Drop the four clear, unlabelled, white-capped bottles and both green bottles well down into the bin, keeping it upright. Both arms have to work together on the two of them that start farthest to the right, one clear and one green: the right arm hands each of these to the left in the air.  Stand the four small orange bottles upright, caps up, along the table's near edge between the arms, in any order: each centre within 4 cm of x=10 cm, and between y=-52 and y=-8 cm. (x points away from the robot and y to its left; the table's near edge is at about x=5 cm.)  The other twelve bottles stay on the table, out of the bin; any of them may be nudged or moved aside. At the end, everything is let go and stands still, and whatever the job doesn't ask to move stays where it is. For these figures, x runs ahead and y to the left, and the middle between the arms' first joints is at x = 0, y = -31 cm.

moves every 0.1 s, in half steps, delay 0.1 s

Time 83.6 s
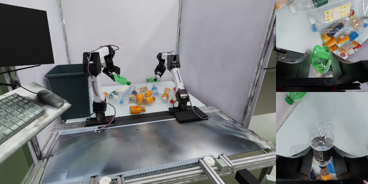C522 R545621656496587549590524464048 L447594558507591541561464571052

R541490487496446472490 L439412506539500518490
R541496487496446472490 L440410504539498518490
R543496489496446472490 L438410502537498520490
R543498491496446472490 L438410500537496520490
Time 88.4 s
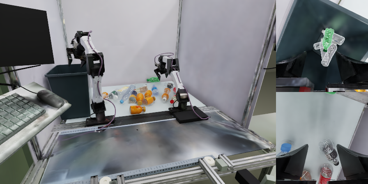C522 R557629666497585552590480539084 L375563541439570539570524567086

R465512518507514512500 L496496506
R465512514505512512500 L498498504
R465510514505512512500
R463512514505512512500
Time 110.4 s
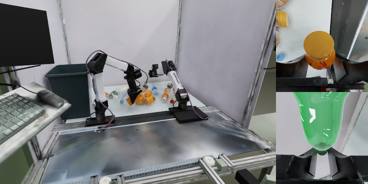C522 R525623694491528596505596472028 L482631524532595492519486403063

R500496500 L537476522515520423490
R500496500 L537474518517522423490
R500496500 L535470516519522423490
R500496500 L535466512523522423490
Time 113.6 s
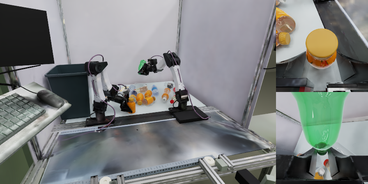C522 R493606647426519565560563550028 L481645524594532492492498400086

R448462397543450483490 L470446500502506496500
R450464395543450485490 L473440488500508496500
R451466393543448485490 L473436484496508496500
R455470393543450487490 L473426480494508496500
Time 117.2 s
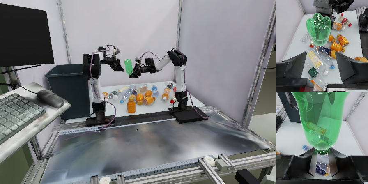C522 R472595582401508485484476596028 L460575571587526542538520410086

L506486504502502494500
L506488502502502494500
L506490502
L504492502
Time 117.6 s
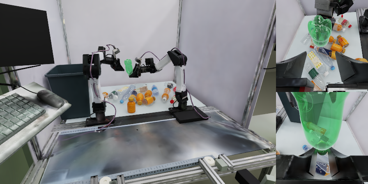C522 R472595582401508485484476596028 L460574572587524543538520410086

L504496500
hold
hold
L500506498
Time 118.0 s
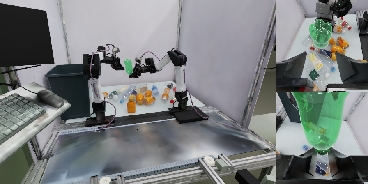C522 R472595582401508485484476596028 L461572572588522542538521410086

L500506498
L500506498
hold
hold
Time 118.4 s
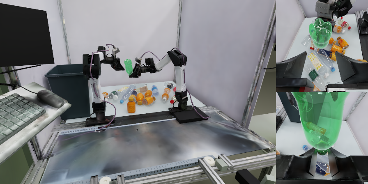C522 R472595582401508485484476596028 L461573572588522542538520410086

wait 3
L523494511
L543490521
L541490525
L540486529
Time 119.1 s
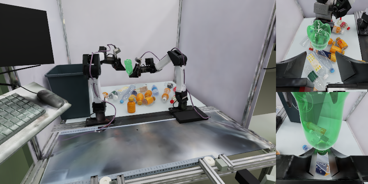C522 R472595582401508485484476596028 L465573572589522540536519409086

L530478532506492502500
L530470532508492502500
L528466530510492501500
L516468527510492501500
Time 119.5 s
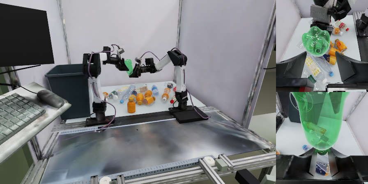C522 R472595582401508485484476596028 L471574574589524538535517408086

L510470527508492501500
L512470525508492501500
L516470525508494501500
L519470521508494501500
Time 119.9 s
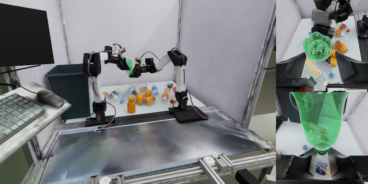C522 R472595582401508485484476596028 L473574575589524539536517408086

L517468523508494501500
L513468523510494499500
L507470520510494499500
L503472518510494499500
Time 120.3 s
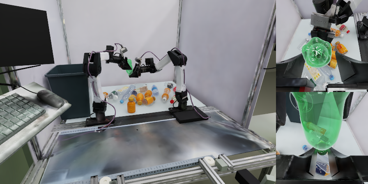C522 R472595582401508485484476596028 L476573576589524539536517408086

L501476516508494501500
L501476514508494501500
L501478514508494501500
L501478512506494500500
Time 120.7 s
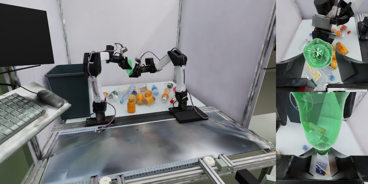C522 R472595582401508485484476596028 L476572577588523540537518409086

L499484510506496500460
L500490506502498500460
L500498502500500500460
L500500500500500500460
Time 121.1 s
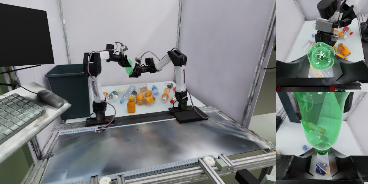C522 R472595582401508485484476596028 L476570578588522543538521410054

L500502498500500500460
L500502498500500500460
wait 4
R500500500500500500540
R500500500500500500540
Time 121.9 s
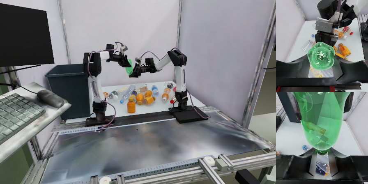C522 R472595582401508486484476596029 L476570578588522543539521410054

R500500500500500500540
R500502500500500500523
R500502500500500500519
R500502498500500500512
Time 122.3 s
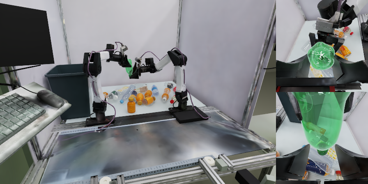C522 R472595582401508486484476596079 L476570579587522543539521410054

hold
hold
hold
R530500504 L492494499500498500490
R560498510 L484486501502494502490
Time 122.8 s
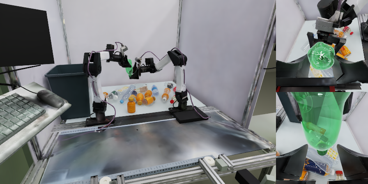C522 R472594582401508486484476596085 L476570579587523543539521410054

R576498509 L478480503502492502490
R586518503498496494500 L458462503504484504490
R581540491497492488500 L436442504506478504490
R575558483495488482500 L419426507508472506490
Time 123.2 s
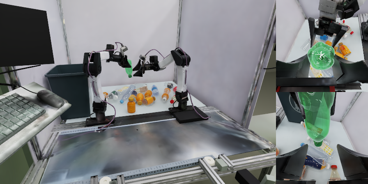C522 R482589585401506488487471595085 L474570579586524545541520411054

R562572474494488476500 L414416501510470507490
R550580469496486472500 L416422493509470509490
R540590462496486466500 L417432485507470510490
R540590466498486464500 L415438483505468512490
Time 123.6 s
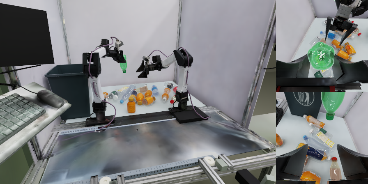C522 R490594584402515485481471594085 L463560580578523558553524419054

R544584469503486460475 L413438477505468512490
R550580473505486458475 L414438473505468512490
R558590474505486452481 L414442467505466512490
R566602472501486448500 L414444461505466512490
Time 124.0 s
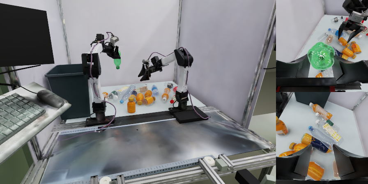C522 R495602580407531480471470591061 L451551579568525570564528428054

R574612469497484446500 L417446455505466514490
R578614465494480443500 L417446453503466514490
R585606461492476443500 L419448449503466514490
R587594459491472445500 L421454445503466514490
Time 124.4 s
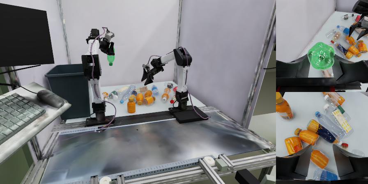C522 R503612578418551476458473587061 L439543574554525580573533440054

R591582454489468447500 L424460439501466516490
R593576448487466449500 L426462435501466516490
R596564444483462453500 L426460431501464516490
R596556440479460455500 L426466429501462516490
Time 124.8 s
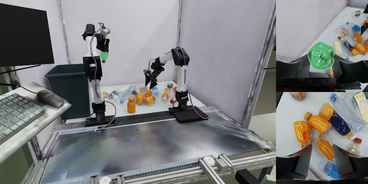C522 R513621575434568468442482579061 L429536566539526588580538454054

R575540451478470465500 L429472425499460518490
R553528459479480477500 L429476425497460518490
R532518466481488485500 L424484427493458518490
R522512471483494489500 L420492429491456517490
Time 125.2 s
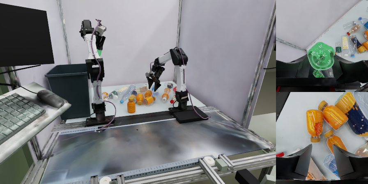C522 R521626571449576459430492571061 L418530557519527594585544470054

R518512475483498491500 L418512437483456515490
R515512477482498493500 L418524441479458513490
R513512479484500493500 L417538453473460510490
R511508485486500495500 L416550465470464506490
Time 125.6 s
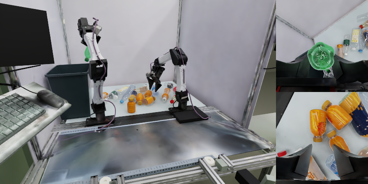C522 R523626570452576456429496570061 L407531548497532595587547487054

R505502490492500498500 L419562479468470500490
R502498494 L419570487466472496490
L425576487466474492490
L431584490465478490490
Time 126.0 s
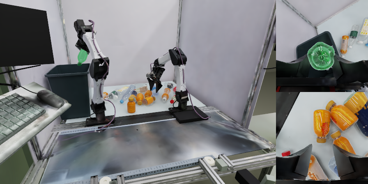C522 R524627568454575452428501570061 L395538545482544588589545495054

R496498502 L433586490465480488490
R496498502 L437584488467482486490
L445576487471484488490
L455568485475486488490
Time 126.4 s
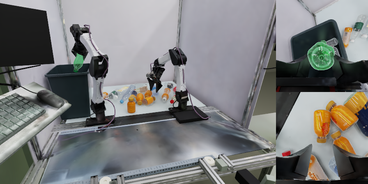C522 R524627568454574452428501570061 L386550544477558578592538499054

L465556486479490491490
L469546488482492493490
L477534491486494495490
L481532491486496495490
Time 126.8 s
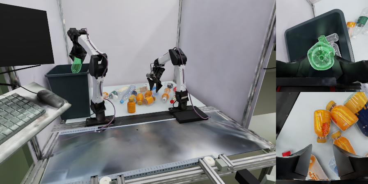C522 R524627568454574452428501570061 L381557543476565572594534501054

L483528491488496495490
L481530491488496495490
L481532491486496493490
L481532491486496493490
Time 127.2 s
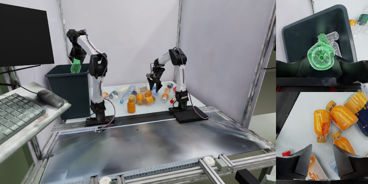C522 R524627568454574452428501570061 L380559542476567570595532502054

L481530491488496493490
L485526489488496495490
L489520489490498497533
L491516491492500498533
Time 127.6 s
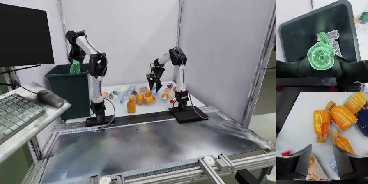C522 R524627568453574452429500570061 L378562542476569568595530503055

L493514492492500498530
L492516494492500498500
L494514494492500498500
L494514494494500498500
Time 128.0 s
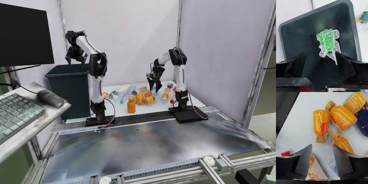C522 R524627568453574452429500570061 L378562542476570567595531503086

L496510494
L500506496
hold
hold
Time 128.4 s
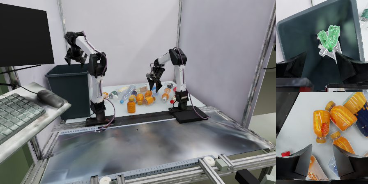C522 R524627568453574452429500570061 L377563541476572565595530502086

hold
hold
hold
hold
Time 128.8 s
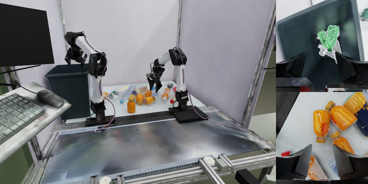C522 R524627568453574452429500570061 L377564541476572565596530502086

hold
hold
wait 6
R502518496500502500500
R502538492502504500500
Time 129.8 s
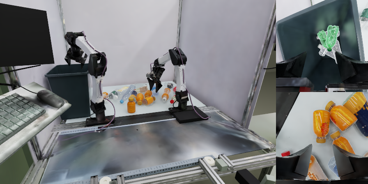C522 R524627568453574452429500570061 L377564541476572565596529502086

R503558488
R505574482
R501576488
R496576494
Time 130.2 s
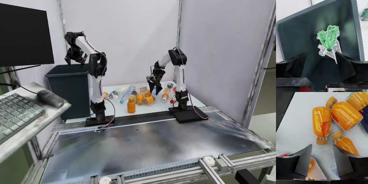C522 R524634568452575454430500572061 L377564541476572565596530502086

R497574492
R497574488
R499568484
R499560482494500498500
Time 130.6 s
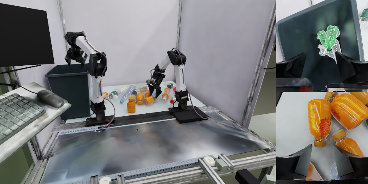C522 R524641569451575456431497572061 L377564541476572565595530502086

R501546482494500498500
R501536480494500498500
R503528478492498498500
R503526476492498498500
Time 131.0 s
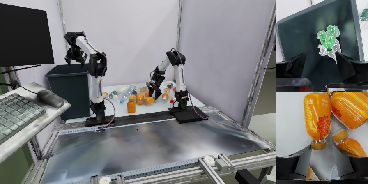C522 R523645569450576458432496573061 L377564541476572565595530502086

R506524474490496495500
R506524474490496495500
R505520476490498495500
R505512482494498498500
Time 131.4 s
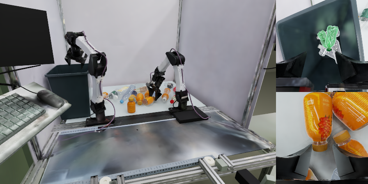C522 R523647568451575456431498572061 L377564541476572565595530502086

R502504492498500500460
R500500500500500500460
R500498502502500500460
R500498502502500500461
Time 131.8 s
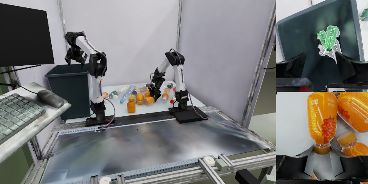C522 R524648566452574454431500572039 L377564541476572565595530502086

R500498502502500500462
R500498502502500500462
R500484504
R500468504
R500436506
R499400510
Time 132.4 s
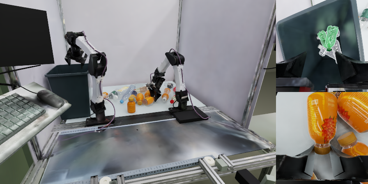C522 R524648566452574453431501572039 L377564541476572565595530502086

R497370512
R501356508
R510370493
R517388485494500498490
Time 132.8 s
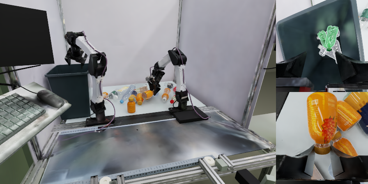C522 R522632569451575456431497572039 L377564541476572565595530502086

R517424483494500496490
R515450487
R512470493
R508474499
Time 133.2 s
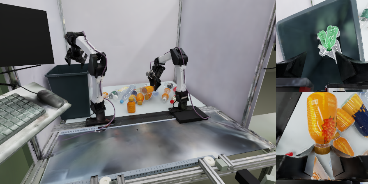C522 R523624566452574453431501572039 L377564541476572565595530502086

R506476504
R506476506
R504478506
R504484504
